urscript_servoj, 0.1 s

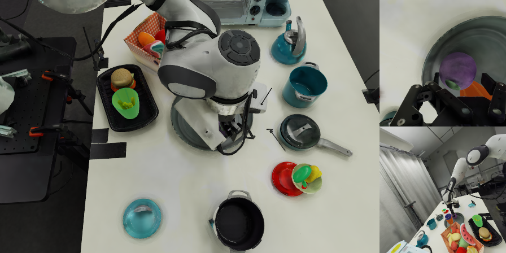R joints -20 44 7 -93 2 137 -49, 666 -148 59, 1 10 -99, -55 83 8, 80. Camera 559 -465 692, 4 45 -89, 100 -9 0
servoj([-0.3503, 0.7705, 0.1224, -1.6319, 0.0399, 2.3976, -0.8627])
rq_move(25)

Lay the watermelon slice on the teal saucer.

servoj([-0.3492, 0.6539, 0.1193, -1.6934, 0.0482, 2.3513, -0.8206])
